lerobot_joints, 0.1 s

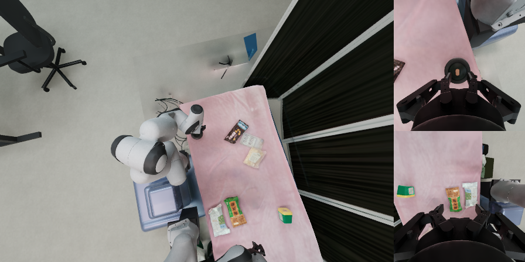R joints 0 -41 0 -154 0 112 45, 321 -249 314, -2 0 -100, -100 0 2, 85. L joints 13 -20 48 -171 21 145 100, 174 461 93, -4 -17 -98, -96 27 0, 43. Camera 140 240 1273, 3 18 -98, 99 -17 0
{"right_j1.pos": 0.5, "right_j2.pos": -41.4, "right_j3.pos": 0.0, "right_j4.pos": -154.5, "right_j5.pos": 0.2, "right_j6.pos": 111.7, "right_j7.pos": 45.1, "right_grip.pos": 100, "left_j1.pos": 12.7, "left_j2.pos": -20.0, "left_j3.pos": 48.5, "left_j4.pos": -170.7, "left_j5.pos": 21.0, "left_j6.pos": 145.2, "left_j7.pos": 99.9, "left_grip.pos": 50}

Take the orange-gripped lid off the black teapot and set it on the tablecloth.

{"right_j1.pos": 0.5, "right_j2.pos": -41.4, "right_j3.pos": 0.0, "right_j4.pos": -154.5, "right_j5.pos": 0.2, "right_j6.pos": 111.7, "right_j7.pos": 45.1, "right_grip.pos": 100, "left_j1.pos": 10.8, "left_j2.pos": -18.5, "left_j3.pos": 49.0, "left_j4.pos": -171.0, "left_j5.pos": 18.5, "left_j6.pos": 146.4, "left_j7.pos": 98.9, "left_grip.pos": 50}
